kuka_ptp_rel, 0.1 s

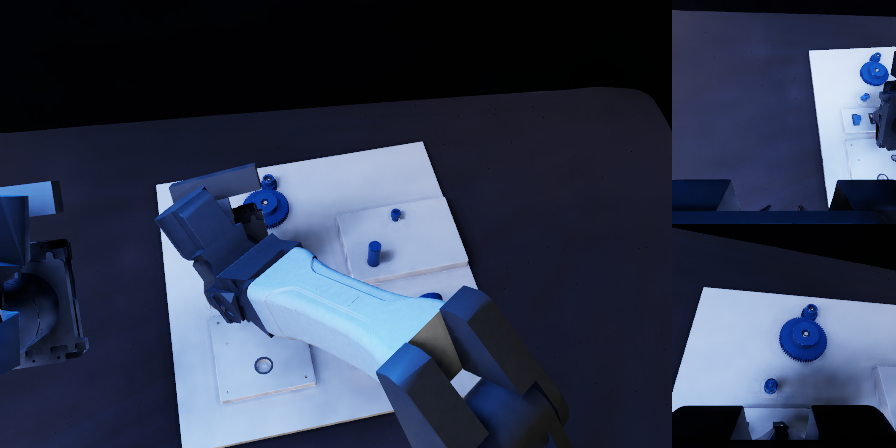R joints 37 132 101 -18 29 19, 483 32 43, 75 -4 -66, 7 -99 13, 9. L joints -9 81 73 -43 -6 -7, 346 210 190, 63 1 -78, 2 -100 0, 23. Camera -3 3 823, 57 -9 -82, -15 -99 0

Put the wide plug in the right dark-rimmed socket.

R: PTP_REL {A1 0.00, A2 0.04, A3 0.06, A4 -0.05, A5 0.00, A6 0.00}
R: GRIP(0.0)
